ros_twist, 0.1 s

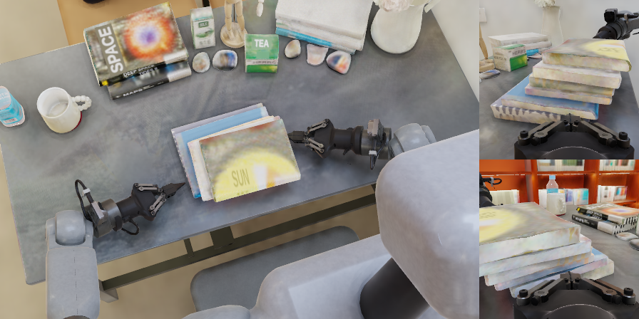R 448 -63 44, 45 84 -31, 88 -47 0, 0. L 409 206 39, 22 -92 -31, -97 -23 0, 0. Camera -8 200 1397, 30 -10 -95, -31 -95 0

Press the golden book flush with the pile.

right_twist: {linear: {x: -0.090, y: -0.005, z: 0.043}, angular: {x: 0.00, y: 0.00, z: 0.00}}
right_gripper: {position: 0.000}
left_twist: {linear: {x: 0.000, y: 0.000, z: 0.000}, angular: {x: 0.00, y: 0.00, z: 0.00}}
left_gripper: {position: 0.000}
